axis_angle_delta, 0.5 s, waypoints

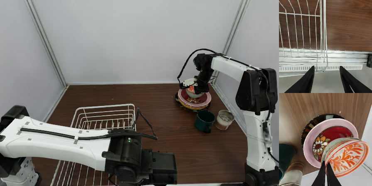R 479 -331 123, 23 -4 -97, 96 -13 24, 3. L 27 14 153, 31 -10 -95, 7 -99 13, 58. Camera -170 11 657, 77 0 -63, -1 -100 -1

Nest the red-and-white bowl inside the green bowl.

right position: -0.5 -0.1 0.2; rotation: -0.19 -0.26 0.95 0.6; gripper: 0.0
left position: 0.0 0.0 0.0; gripper: 5.7
